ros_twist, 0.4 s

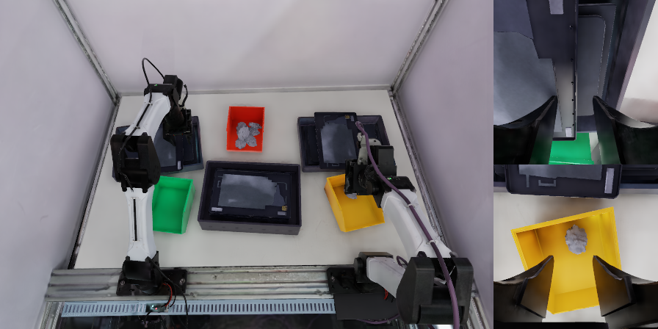R 264 -312 95, 60 1 -80, 1 -100 0, 52. L 473 259 62, 18 2 -98, 12 -99 0, 47. Camera -174 -1 953, 52 3 -85, -1 -100 -3

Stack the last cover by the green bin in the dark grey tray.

right_twist: {linear: {x: 0.000, y: 0.000, z: 0.000}, angular: {x: 0.00, y: 0.00, z: 0.00}}
right_gripper: {position: 0.053}
left_twist: {linear: {x: 0.000, y: 0.000, z: 0.001}, angular: {x: 0.01, y: -0.01, z: 0.00}}
left_gripper: {position: 0.004}
